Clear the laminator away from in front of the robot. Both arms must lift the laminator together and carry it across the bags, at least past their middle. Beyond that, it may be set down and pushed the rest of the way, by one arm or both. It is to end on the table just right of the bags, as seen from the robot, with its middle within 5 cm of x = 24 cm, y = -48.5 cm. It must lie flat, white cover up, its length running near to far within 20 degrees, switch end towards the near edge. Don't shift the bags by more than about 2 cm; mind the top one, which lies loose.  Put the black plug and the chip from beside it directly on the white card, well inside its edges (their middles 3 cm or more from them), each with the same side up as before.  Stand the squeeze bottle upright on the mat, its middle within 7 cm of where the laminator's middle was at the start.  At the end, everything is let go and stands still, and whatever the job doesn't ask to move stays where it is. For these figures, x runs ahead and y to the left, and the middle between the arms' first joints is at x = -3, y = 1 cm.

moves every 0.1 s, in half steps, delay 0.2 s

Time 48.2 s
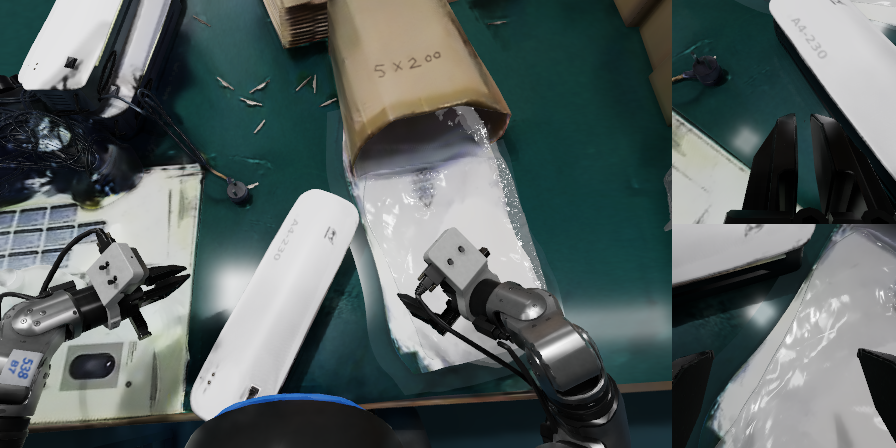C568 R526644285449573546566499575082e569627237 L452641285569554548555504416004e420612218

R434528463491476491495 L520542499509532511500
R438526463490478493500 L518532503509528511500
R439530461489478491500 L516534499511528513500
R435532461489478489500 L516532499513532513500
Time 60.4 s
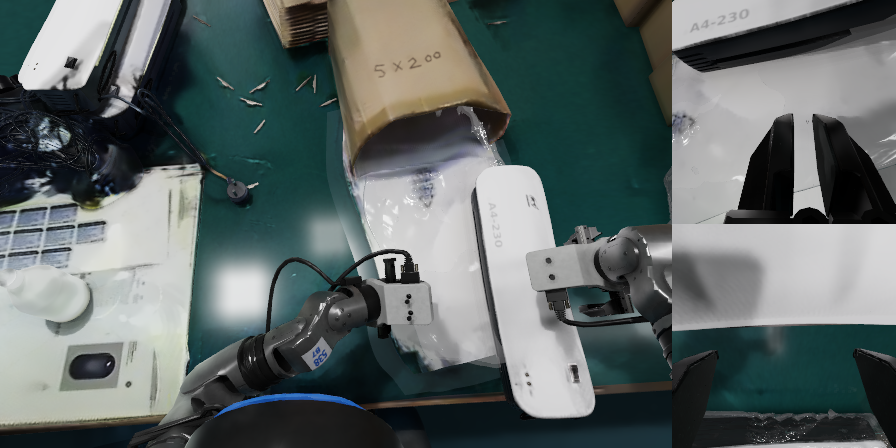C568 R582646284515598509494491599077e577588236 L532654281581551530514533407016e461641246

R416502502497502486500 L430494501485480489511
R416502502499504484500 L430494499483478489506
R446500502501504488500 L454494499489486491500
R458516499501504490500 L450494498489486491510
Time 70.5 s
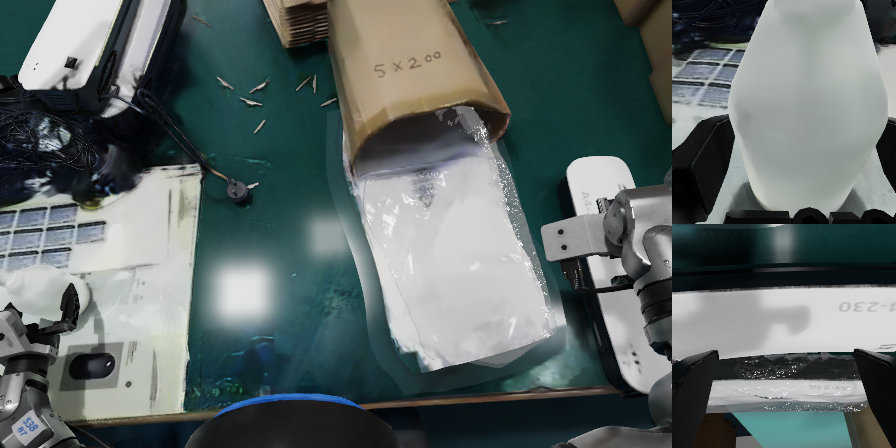C568 R598642292539592505499495600077e575591244 L391658283477528593597498524074e436640212

L574460505506518500490
L586474504506520500490
L562478504506514500490
L564482505506516500490
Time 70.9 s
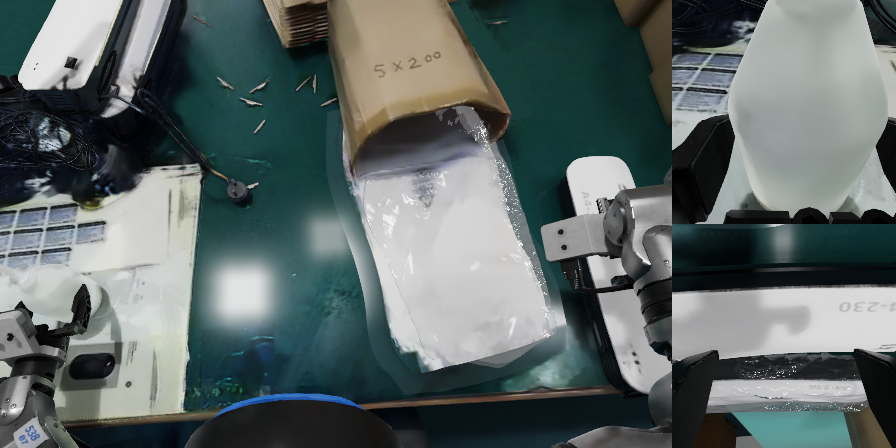C568 R598642292539592505499495600077e575591244 L401654282485529594599498516074e438641207

L568486503504518500490
L588490500502522500490
L568488503504516500490
L568488503504516500490
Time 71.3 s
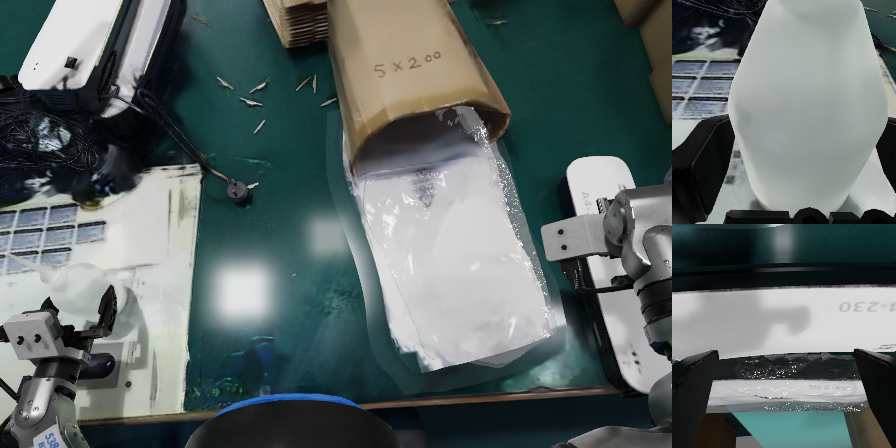C568 R598642292539592505499495600077e575591244 L413653282494529596600498507074e441642203

L572490501504518500490
L588492500502522498490
L568492501504518500490
L568492501504516500490
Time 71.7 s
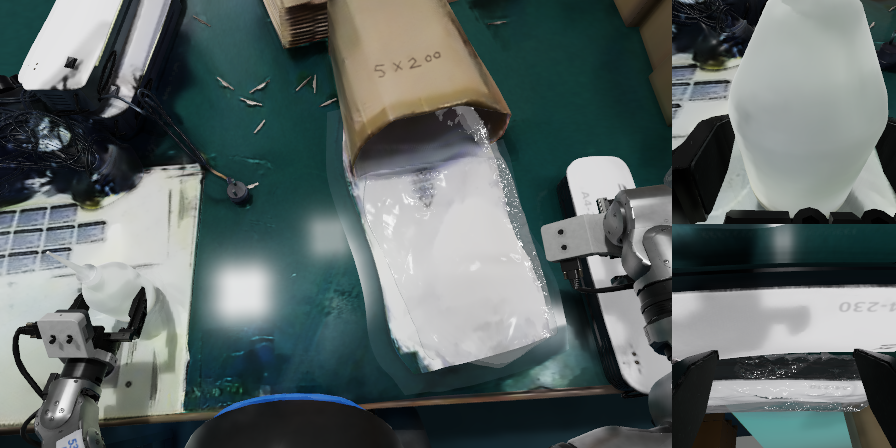C568 R598642292539592505499495600077e575591244 L423652282502528596600498498074e444642200

L574496499502518500490
L588494498502522500490
L568494499502516500490
L568496499502516500490
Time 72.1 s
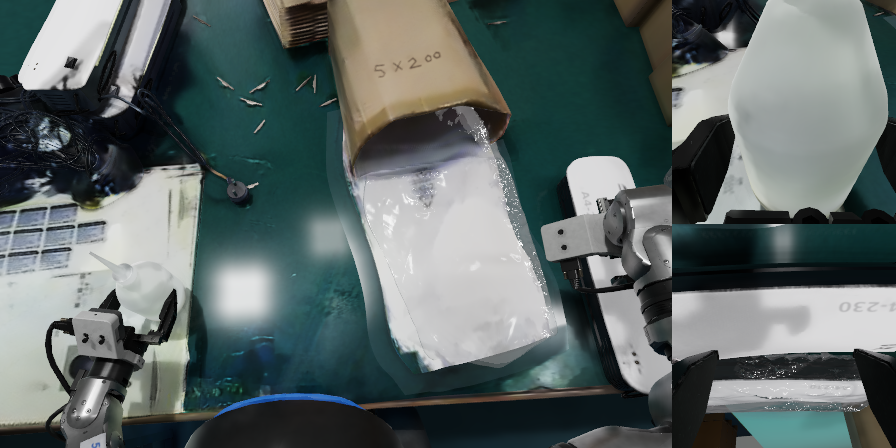C568 R598642292539592505499495600077e575591244 L437652282514528595599498486074e447643198

L576496499502518500490
L590498498502522498490
L570496499502516498490
L570496497502516498490
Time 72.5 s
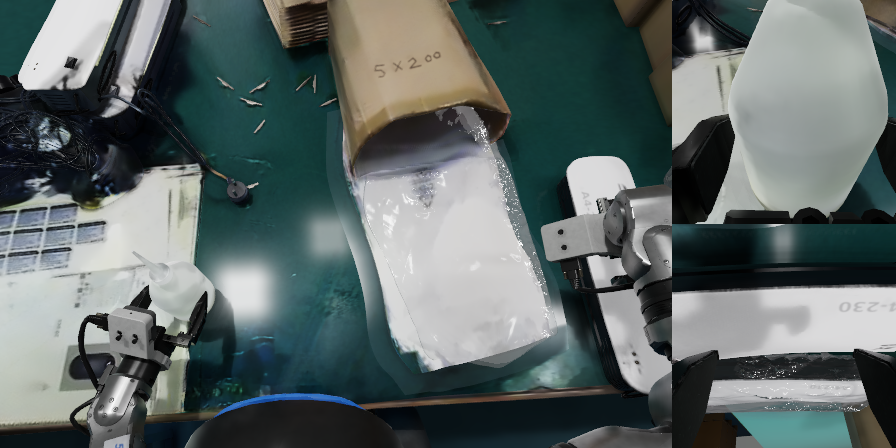C568 R598642292539592505499495600077e575591244 L449652282524528593597498476074e448643197

L576498497502518500490
L592498497502522498490
L570496497502516498490
L572496497502516498490e500502504
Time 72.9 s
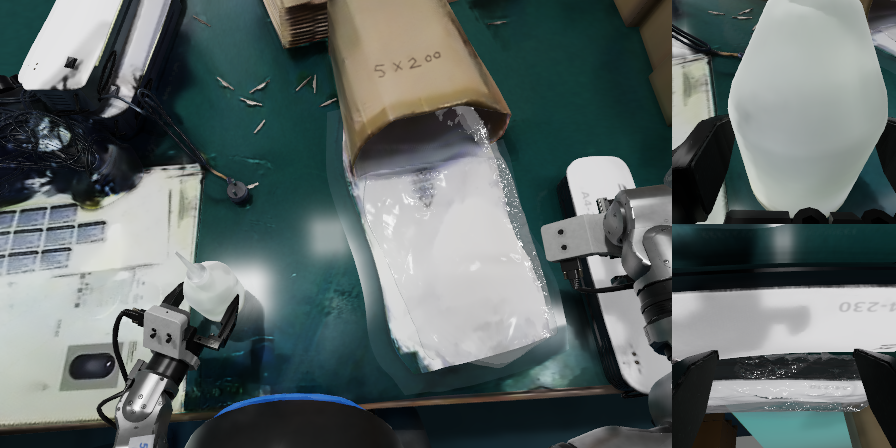C568 R598642292539592505499495600077e575591244 L461652281533528590594499466074e450643197

L578496498504518498490e497504510
L594496497504524496490
L594494499504522496490
L588494498504520496490
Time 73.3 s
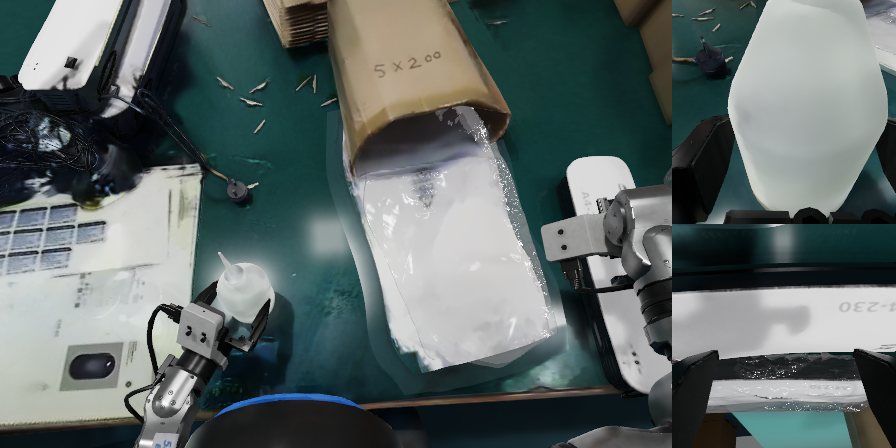C568 R598642292539592505499495600077e575591244 L473653281541529586590499457074e450644198

L562496496502514496490
L552498496502512496490
L548500497502510496490
L550500498500510496490
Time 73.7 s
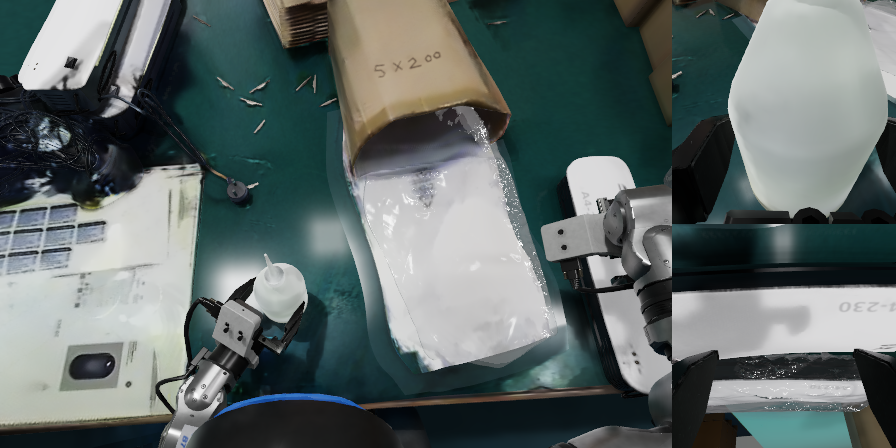C568 R598642292539592505499495600077e575591244 L483653281549528583586499449074e451645201

L538498497500508496490
L528504498502506496490
L522508498
L520510499502504496490
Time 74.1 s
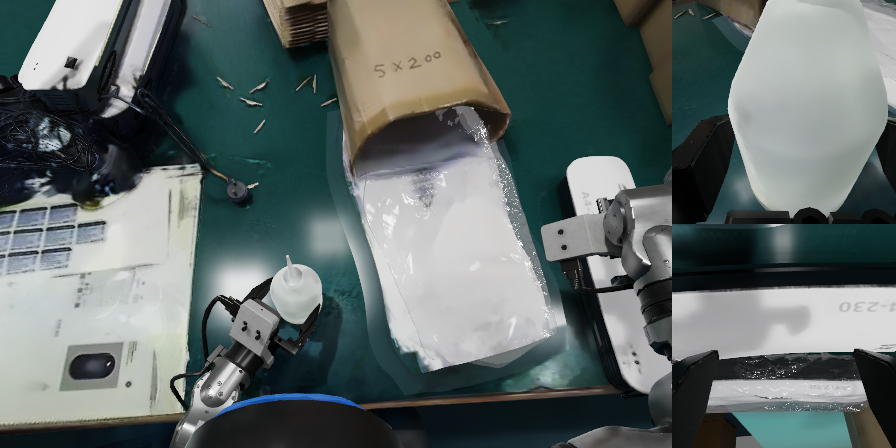C568 R598642292539592505499495600077e575591244 L488655281553529580584499445074e452646202

L520506499502504496490
L518506499
L520504499504502494490
L518502499504502494490
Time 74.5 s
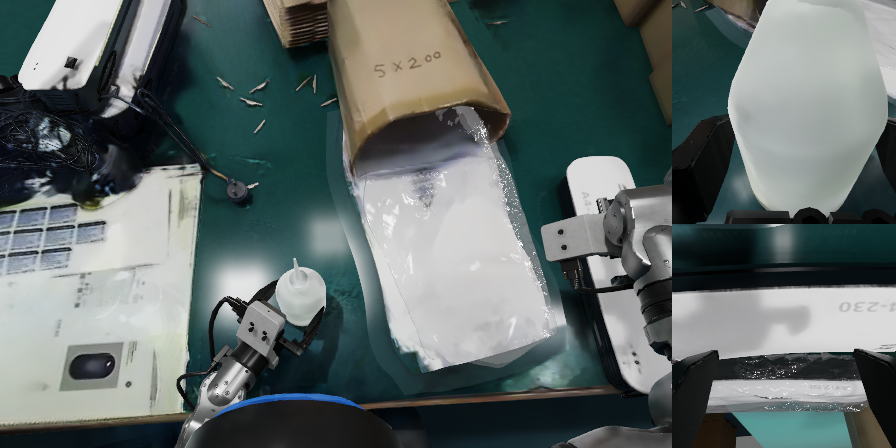C568 R598642292539592505499495600077e575591244 L490658281553530580583500445074e452646202

L516498499504502494490
L514494499
L512494499
L512494499
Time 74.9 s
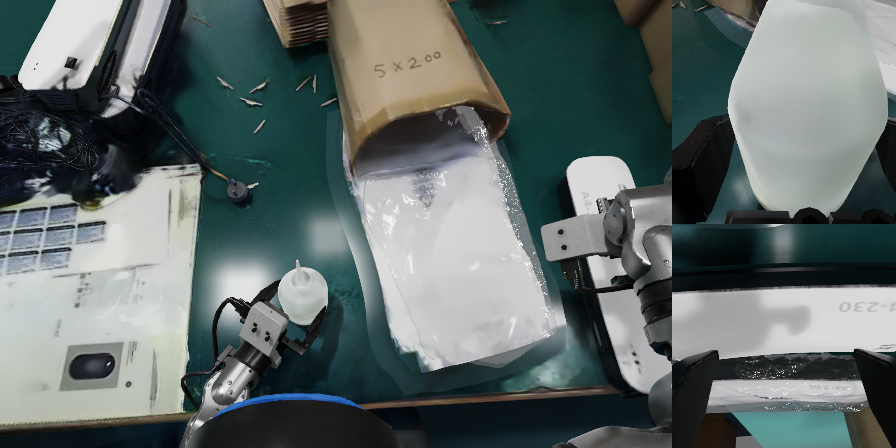C568 R598642292539592505499495600077e575591244 L490659281553528580583500445074e452646202

L512494499
L512494497
L508494499
L506494498
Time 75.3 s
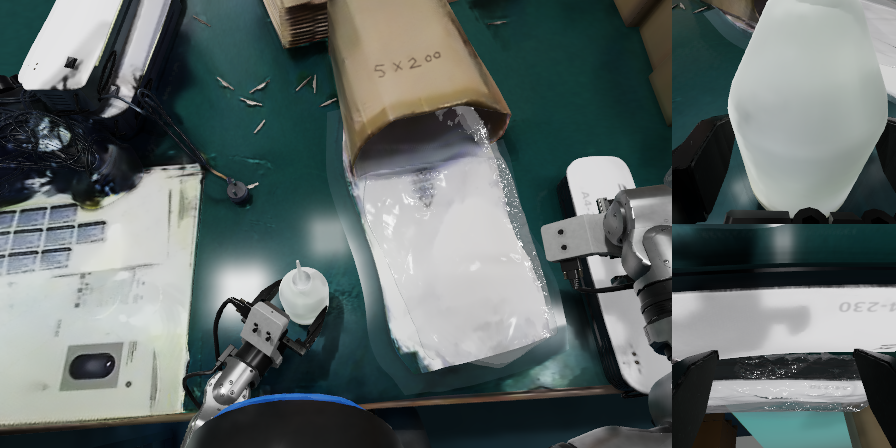C568 R598642292539592505499495600077e575591244 L491659281553528580583499445074e453646202

L504494500
L502496500
hold
hold
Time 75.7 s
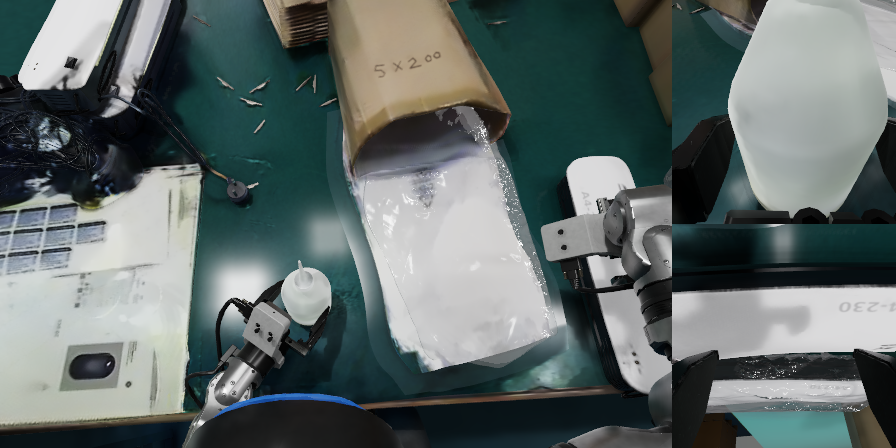C568 R598642292539592505499495600077e575591244 L491659281554527580583499445074e453647202

hold
hold
L500498500500500500514
L500498500500500500509
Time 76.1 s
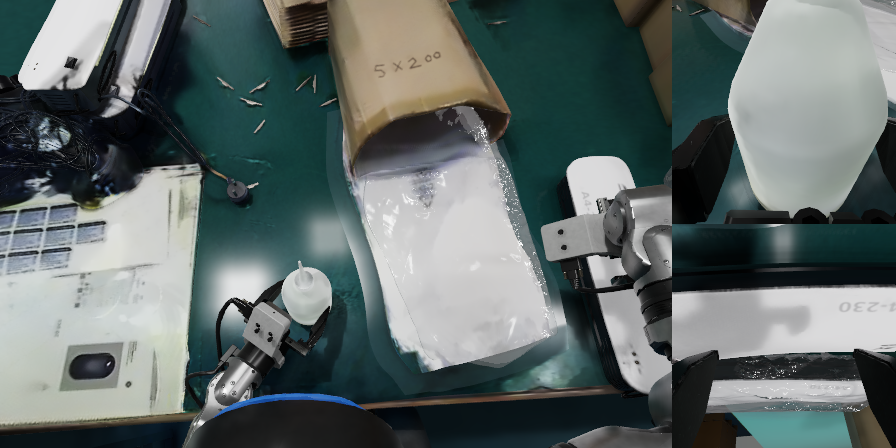C568 R598642292539592505499495600077e575591244 L492659281554527580583499444074e453647202

L500500500500500500508
L498508498
L498508498
L500508498
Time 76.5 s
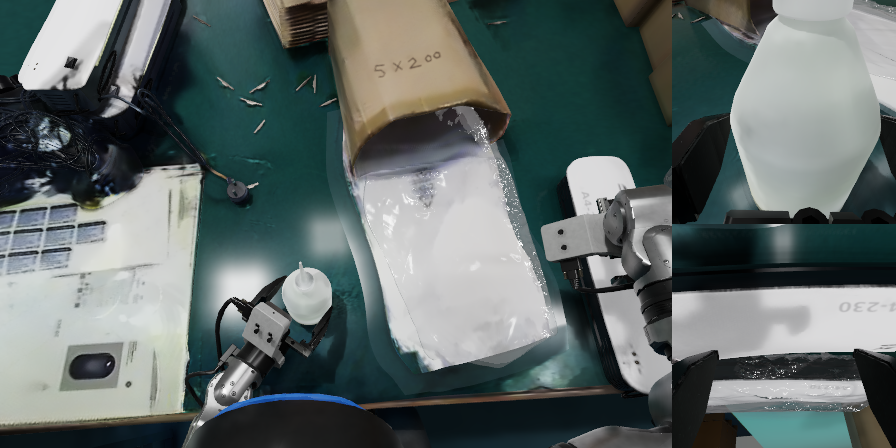C568 R598642292539592505499495600077e575591244 L492657281554525580583499444081e453646202

L500508498
L485506479
L471504458
L454494447500498500500
L441484450502494500500
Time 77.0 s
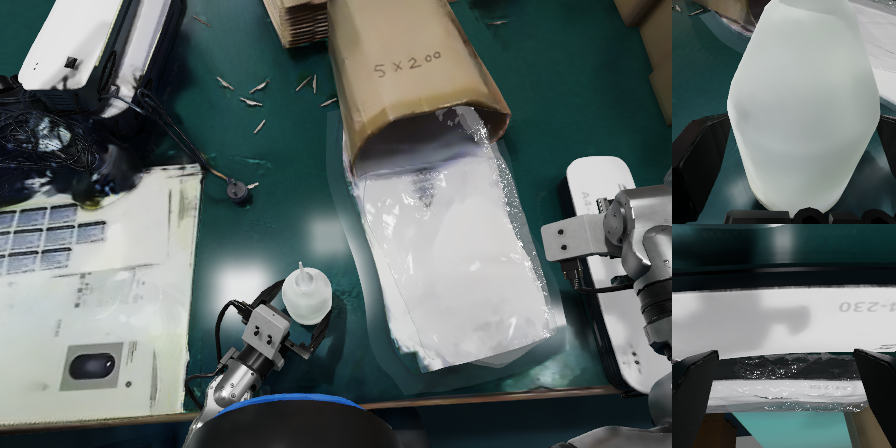C568 R598642292539592505499495600077e575591244 L490660277554529579583498444081e452644198

L443480458504492500500
L433480483500480502500
L423478509496470504500
L435484515494474504500
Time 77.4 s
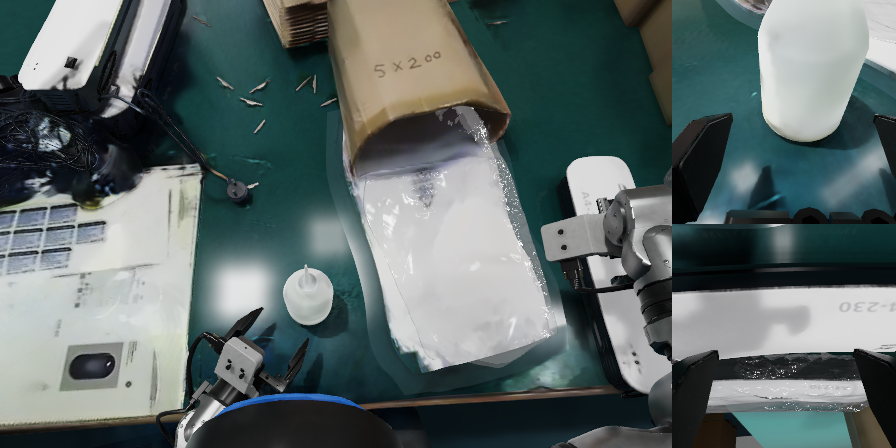C568 R598642292539592505499495600077e575591244 L481659269550530581585498448081e449638189

L432490519490470503500
L426494525488466505500
L438494520490472505500
L444496532488474505500e481516535
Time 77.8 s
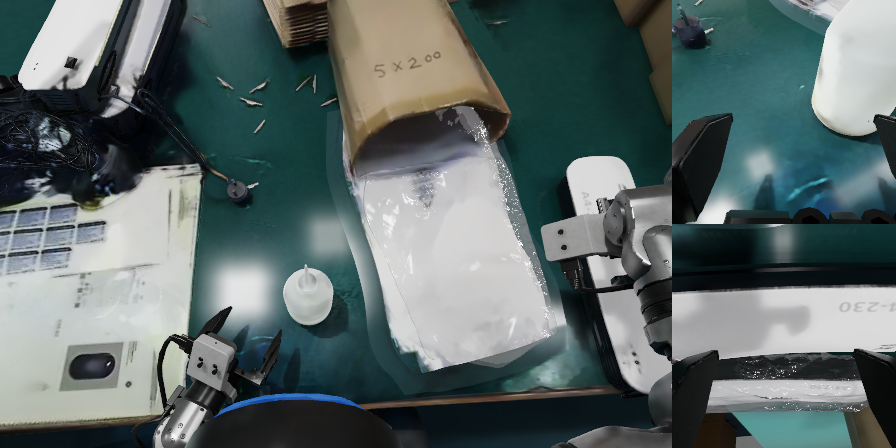C568 R598642292539592505499495600077e575591244 L469657272534536587593497464081e448638190

L443498546488470505500e480526557
L451500545488474503500
L461508547486476503495
L468510560486476503495
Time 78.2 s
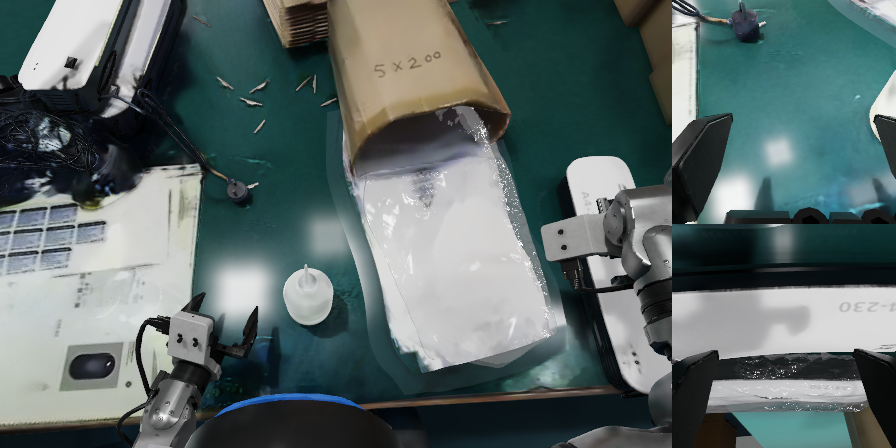C568 R598642292539592505499495600077e575591244 L461656280520541589598498479081e447642198

L469514574484474503500
L475518544484482503500
L483520545486486503500
L488518557488486503500
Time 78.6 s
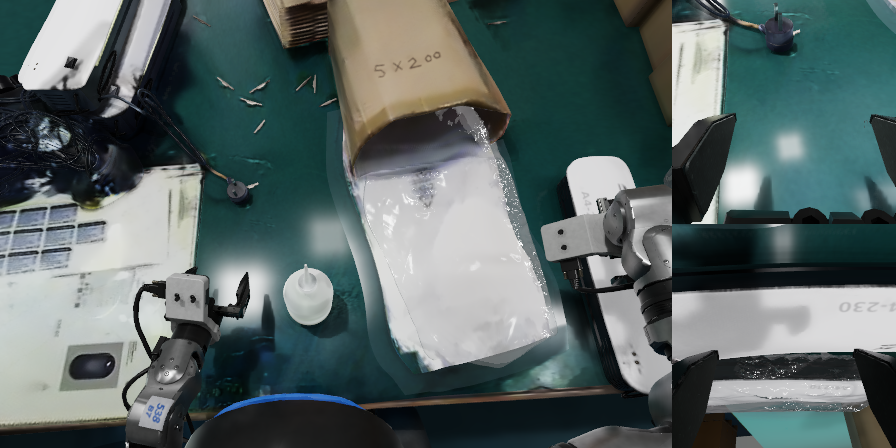C568 R598642292539592505499495600077e575591244 L458656292510547588600498490077e448647213

L492514578488484501500
L492518550490488501500
L490520549490488503491
L494516562492488503491
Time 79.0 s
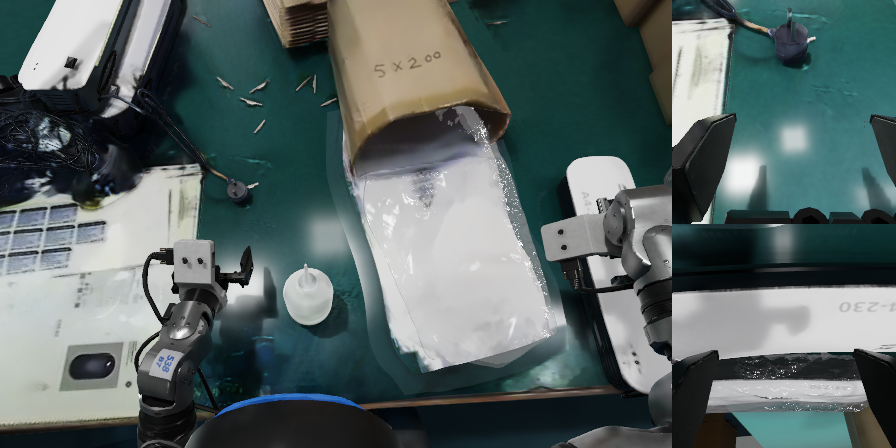C568 R598642292539592505499495600077e575591244 L458658302504552586600497497077e451647226

L496510582492488501495
L494518580492488503500
L492522578492488503500
L494516554496492504500
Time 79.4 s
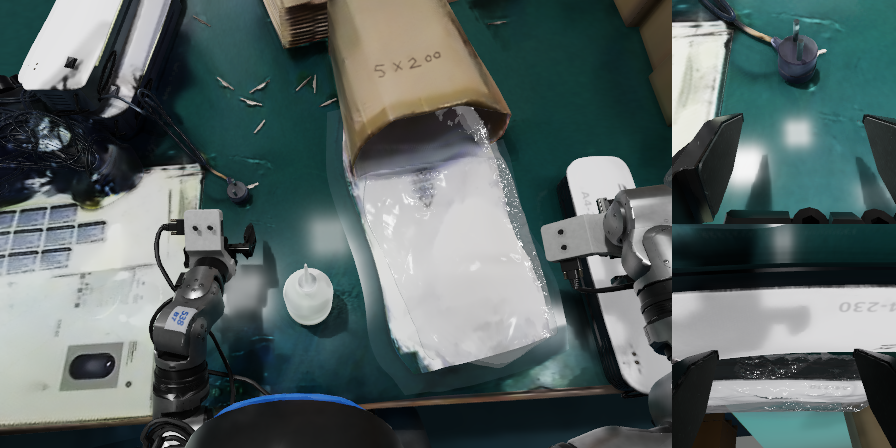C568 R598642292539592505499495600077e575591244 L458661314500556583600497502068e453645236

L493516546498494502500
L493512544500494502500
L497510548
L498504534
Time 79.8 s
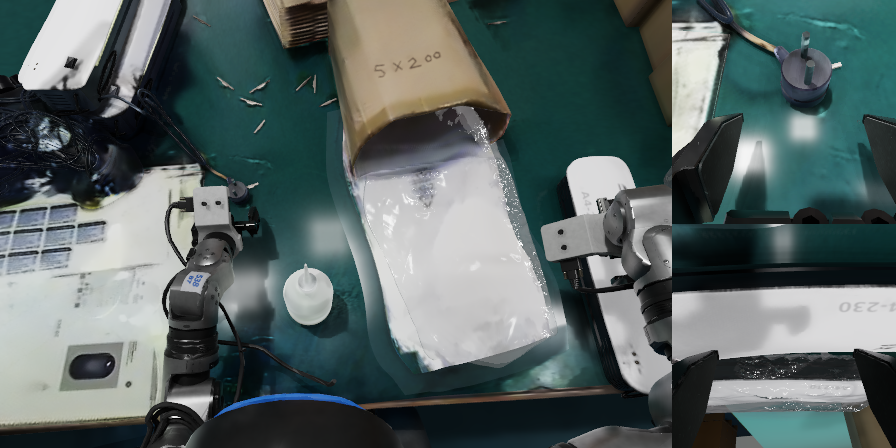C568 R598642292539592505499495600077e575591244 L458665321496559581600499506068e455642243

L496504528
L496500528
L498498528
L498496526
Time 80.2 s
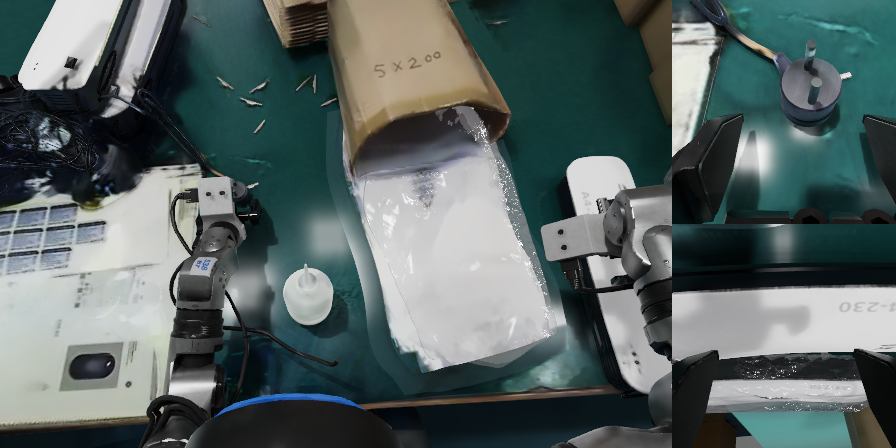C568 R598642292539592505499495600077e575591244 L457669326494560580600499508068e457640247

L498496524
L498494524
L498494524
L498492522
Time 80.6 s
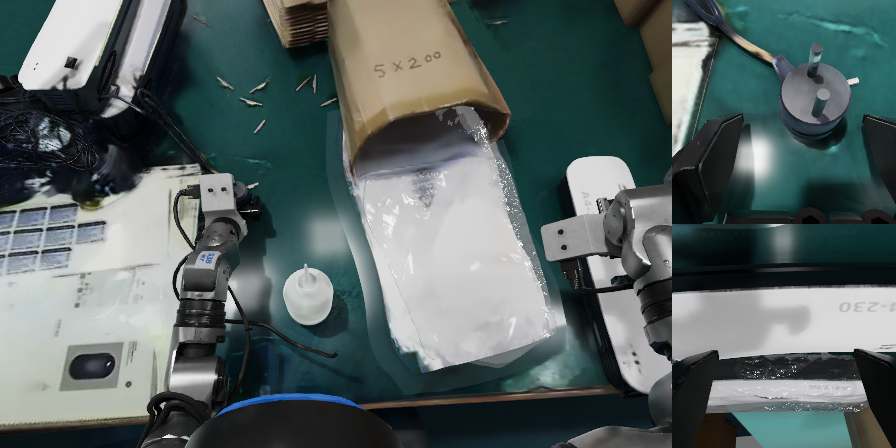C568 R598642292539592505499495600077e575591244 L457671328494560580600499508068e457638249

L499488518
L499484514
L501480512
L501480512
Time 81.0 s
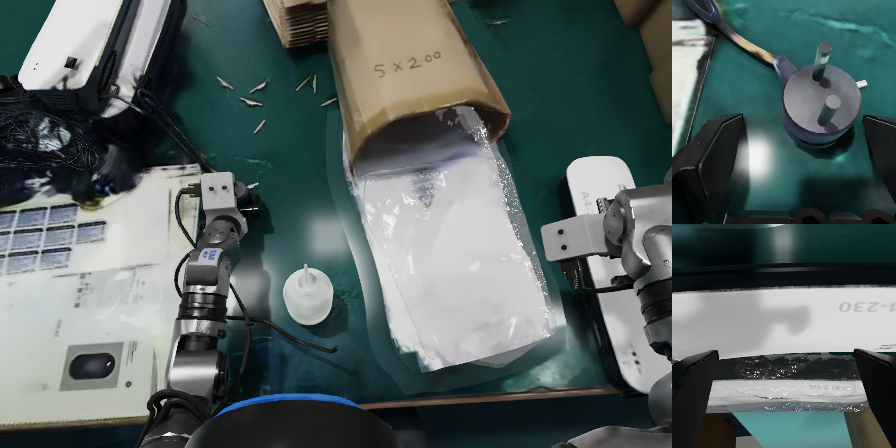C568 R598642292539592505499495600077e575591244 L457672330494560580600499508068e457637251

L501480512
L501480512
L501486508
L500490506
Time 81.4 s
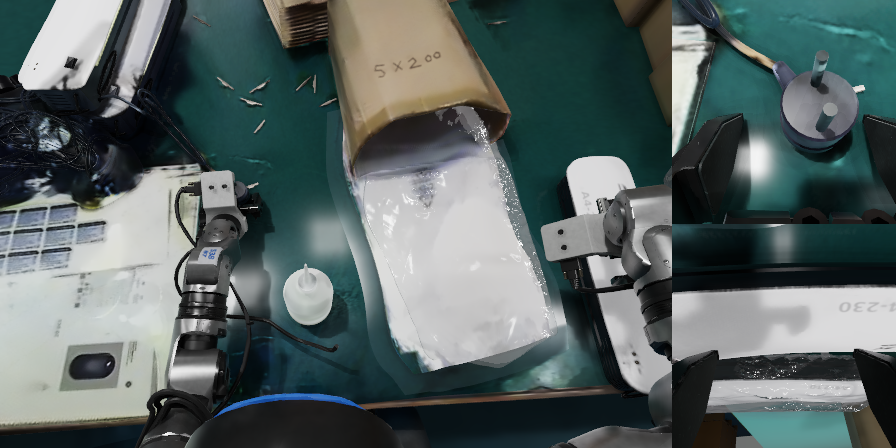C568 R598642292539592505499495600077e575591244 L457672331494560580600499508068e457637251

L500494504
L500496502
hold
hold
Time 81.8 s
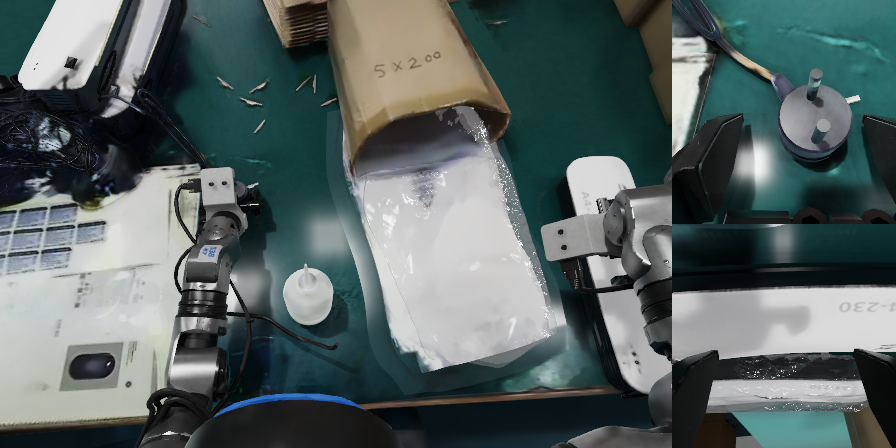C568 R598642292539592505499495600077e575591244 L457670331494559581600499508068e458636252

L504500506
L507500513
L505502510498500500460
L502506502498500500460
L500506498498500500460
